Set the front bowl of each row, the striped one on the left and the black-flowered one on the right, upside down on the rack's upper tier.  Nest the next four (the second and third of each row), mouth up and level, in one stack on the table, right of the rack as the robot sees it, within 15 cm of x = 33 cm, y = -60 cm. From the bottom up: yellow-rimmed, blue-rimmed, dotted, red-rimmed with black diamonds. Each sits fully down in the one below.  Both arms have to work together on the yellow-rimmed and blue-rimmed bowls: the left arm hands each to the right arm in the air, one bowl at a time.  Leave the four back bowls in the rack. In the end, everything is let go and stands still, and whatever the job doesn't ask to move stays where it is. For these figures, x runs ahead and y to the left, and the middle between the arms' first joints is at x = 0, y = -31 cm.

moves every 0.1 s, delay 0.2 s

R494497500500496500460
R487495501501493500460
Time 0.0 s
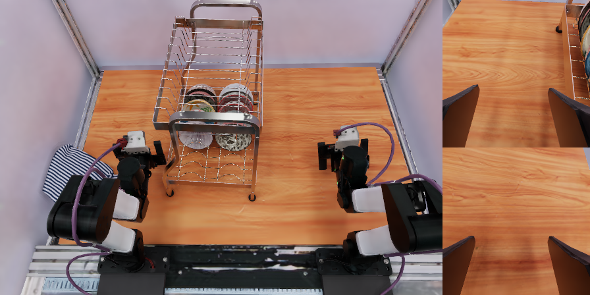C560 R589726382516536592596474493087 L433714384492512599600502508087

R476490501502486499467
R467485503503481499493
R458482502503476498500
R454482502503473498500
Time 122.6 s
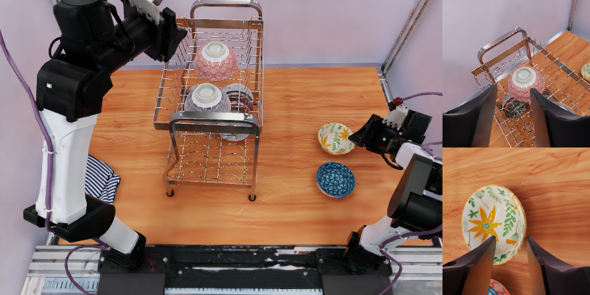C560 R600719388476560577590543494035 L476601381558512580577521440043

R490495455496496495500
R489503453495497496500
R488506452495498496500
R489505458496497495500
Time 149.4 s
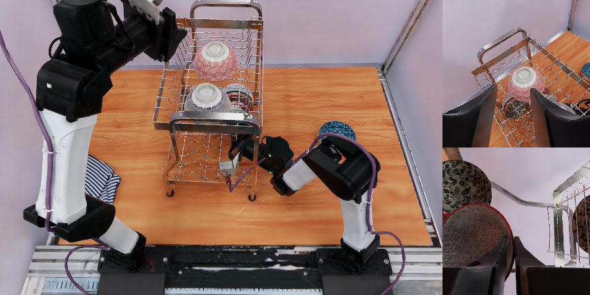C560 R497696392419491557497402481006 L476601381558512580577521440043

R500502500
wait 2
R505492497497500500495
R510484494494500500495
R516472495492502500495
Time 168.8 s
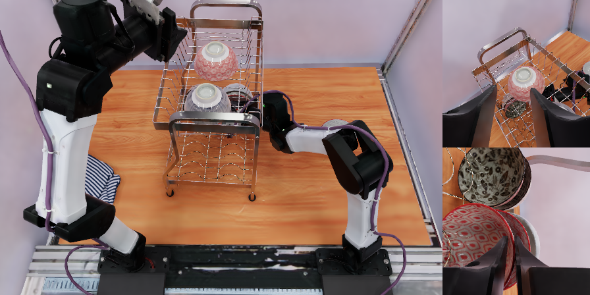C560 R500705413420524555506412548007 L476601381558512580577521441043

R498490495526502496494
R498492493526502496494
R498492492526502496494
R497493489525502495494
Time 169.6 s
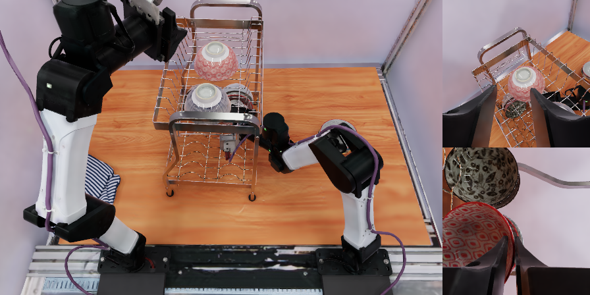C560 R500704408422507562500401512006 L476601381558512580577521441043

R495488486521500495494
R496485487520499498494
R497482487519499500494
R499477488517498502494
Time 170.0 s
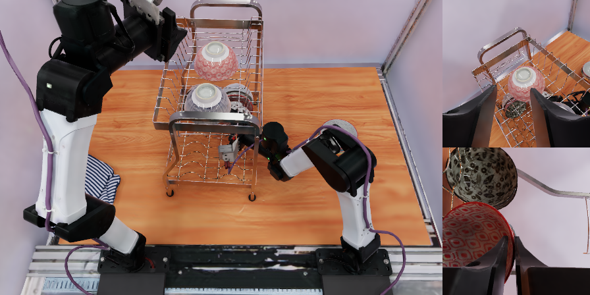C560 R499704404421503562495400497006 L476601381558512580577521441043

R500471488516497504494
R500471491514497504494
R499474493512498504494
R499477495511498503494
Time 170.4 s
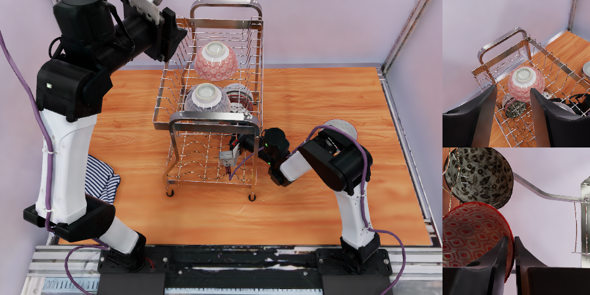C560 R499703402421498561494401489006 L476601381558512580577521441043

R500480496509499502494
R500482496509499502494
R500484497508499501494
R500485497507500501494
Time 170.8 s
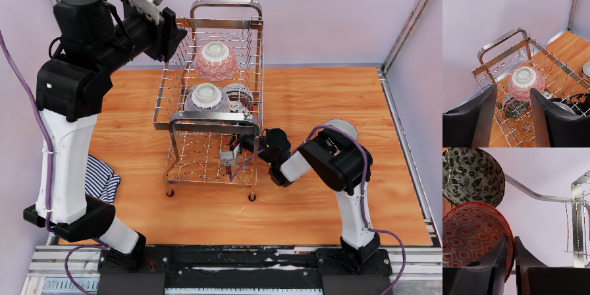C560 R499701401420495559496401486006 L476601381558512580577521441043

R500488498505500501494
R500492499503500501494
R500494500
R500496500
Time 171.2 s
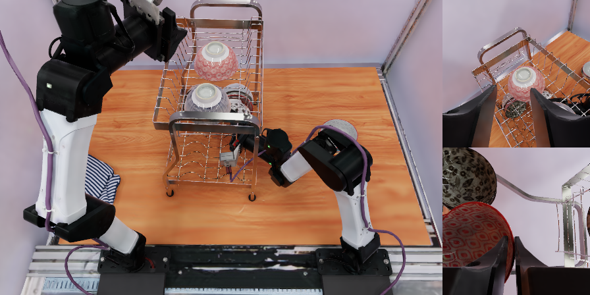C560 R499698400419491558497402480006 L476601381558512580577521441043

R500498500
hold
R502491496498502498494
R504483492496505496494
R511474491494508493494
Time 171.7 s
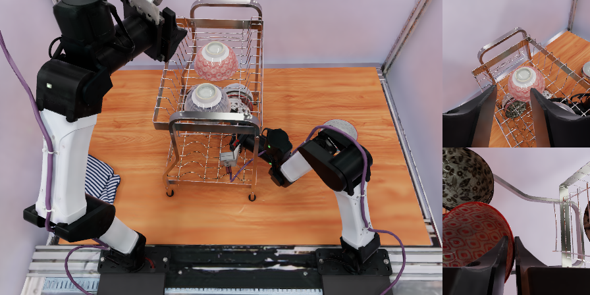C560 R499698400419490558497402479006 L476601381558512580578521441043

R518470493493510492494
R530479504492512491494
R539497513489514490494
R537515517487513489494
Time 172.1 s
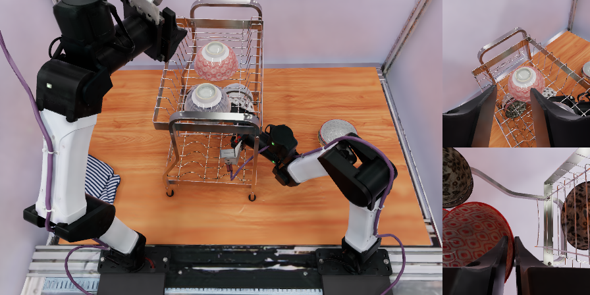C560 R501684396421490561496402478006 L476601381558512580578521441043

R543525521486513489494
R545524521486512490494
R545518519488510492494
R547512516485509500494
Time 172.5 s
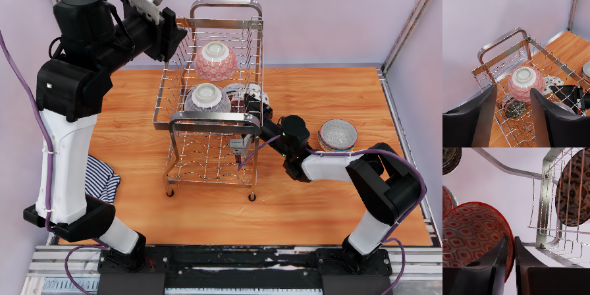C560 R512679399428497569489402484006 L476601381558512580578521441043

R545510511482509507494
R543513506478508513494
R541515503475508517494
R540517501474508519494
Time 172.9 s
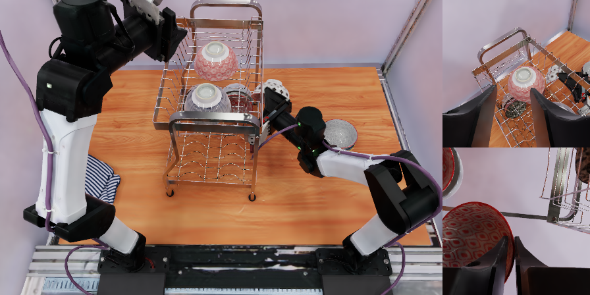C560 R527678404436502577488401493006 L476601381558512580578521441043

R539519501473508520494
R538521499473508521494
R537523498473508521494
R536524496472509522494
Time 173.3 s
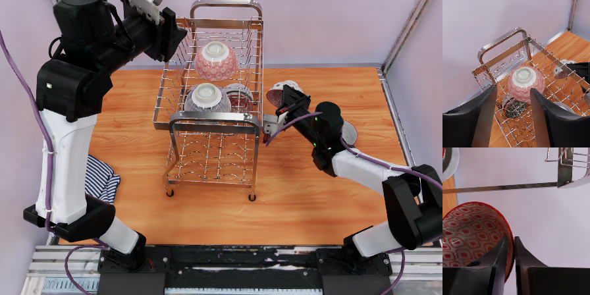C560 R539677405443505582506401510006 L476601381558512580578521441043

R535524495472509522494
R534524495473509523494
R534524495473509523494
R533523495474510524494
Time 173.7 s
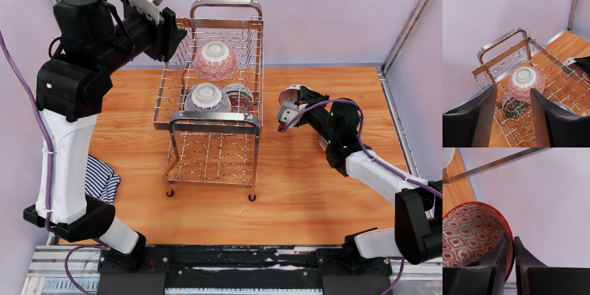C560 R551677404449509586527407526006 L476601381558512580578521441043

R532522495474510524494
R530518495475510525494
R529514495476510525494
R528510496477510526494
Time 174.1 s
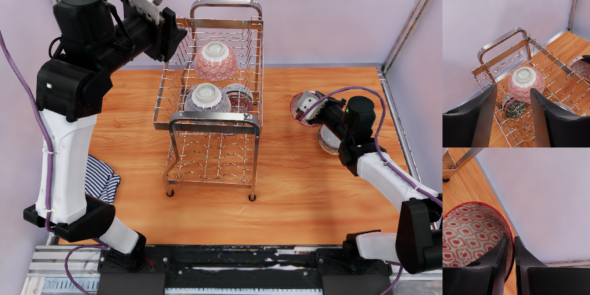C560 R562682403456517588547421538006 L476601381558512580578521441043

R527506496479510526494
R526506496479511526494
R526507495479511526494
R525508494478511526494
